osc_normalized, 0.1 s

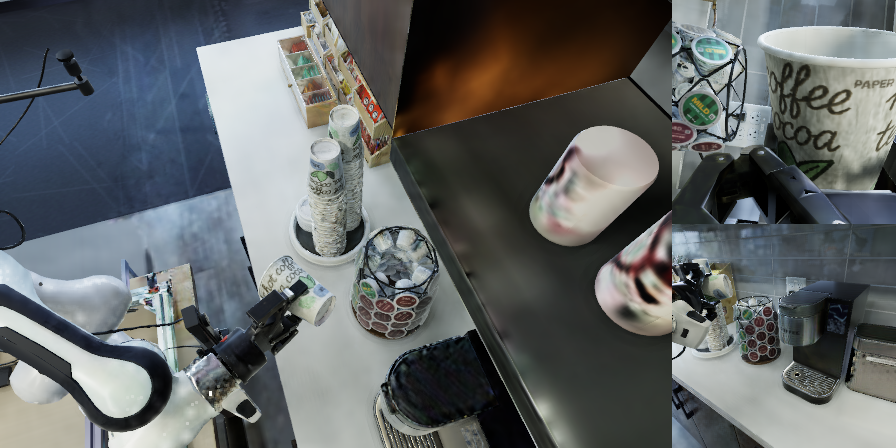R 442 -100 369, 87 49 -2, -4 11 99, 69. Camera 420 -375 1054, 14 50 -86, 96 -28 -1

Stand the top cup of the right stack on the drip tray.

[-0.002, -0.039, -0.037, 0.053, 0.028, -0.008, -0.56]
